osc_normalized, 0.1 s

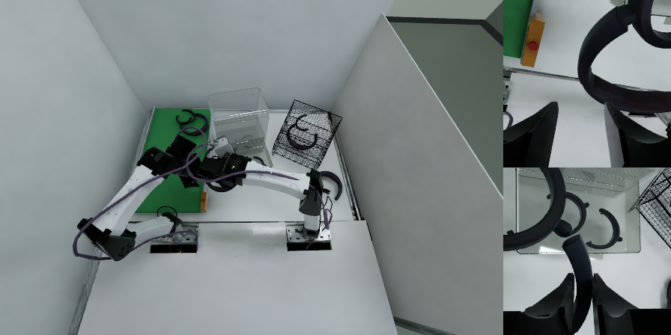R 227 27 255, 81 -5 -59, 22 -90 37, 14. L 165 168 236, 31 -22 -92, 38 -86 33, 42. Camera -164 1 964, 47 -4 -88, -2 -100 4

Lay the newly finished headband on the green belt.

[0.000, 0.000, 0.000, -0.006, 0.007, -0.003, 1.00, 0.000, 0.000, 0.000, 0.000, 0.000, 0.000, 0.07]
